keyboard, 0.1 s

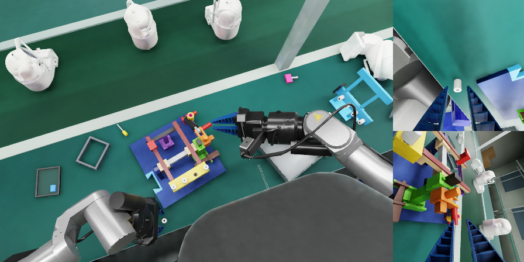R 58 744 283, -91 38 17, -28 -85 45, 19. L -104 846 13, 26 96 -1, -1 1 100, 31. Camera 878, 0 94 33, 100 0 0

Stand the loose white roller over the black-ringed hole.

R> x1 L> d1 f4 x1
